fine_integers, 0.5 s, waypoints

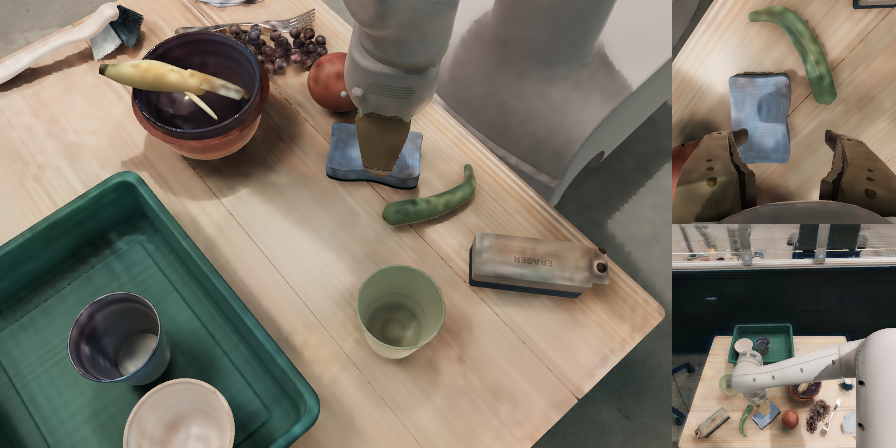R 449 76 83, -1 0 -100, 78 63 -1, 86. Camera 731 315 597, -30 -34 -89, -74 67 0
44936,7589,8316,-13512,-28314,73,8567

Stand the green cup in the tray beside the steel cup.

52634,18798,11478,-13740,-28880,-2275,8606
